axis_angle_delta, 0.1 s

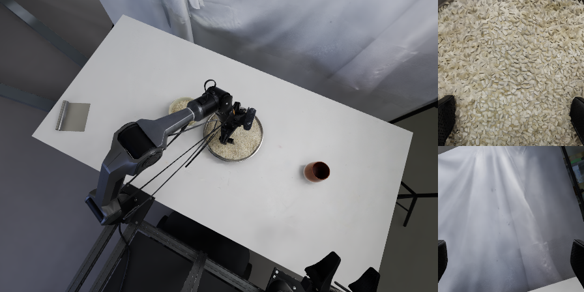R 172 -309 321, 93 -4 35, 8 -94 -32, 100. L 429 55 47, 2 -33 -94, -99 -11 2, 89. Camera 168 -2 786, 24 12 -96, 44 -90 0

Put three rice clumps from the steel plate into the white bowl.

left position: -0.2 0.2 -0.7; rotation: 0.54 0.83 0.15 0.6; gripper: 8.5
